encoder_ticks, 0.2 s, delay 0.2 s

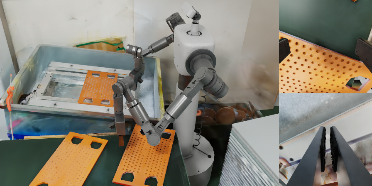R joints 148 -83 -133 -106 50 137 -82, 343 -201 -32, 11 -8 -99, 55 84 -1, 5. L joints -132 -76 114 -112 -44 140 -48, 478 429 80, -1 -1 -100, 4 -100 1, 94. Camera 504 1620 1180, -9 -82 -56, -99 11 0
3731,1099,540,840,2613,3606,1114,5,544,1186,3340,778,1548,3645,1504,94

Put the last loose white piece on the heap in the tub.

3692,1131,354,864,2596,3460,936,0,544,1186,3340,778,1548,3645,1504,94
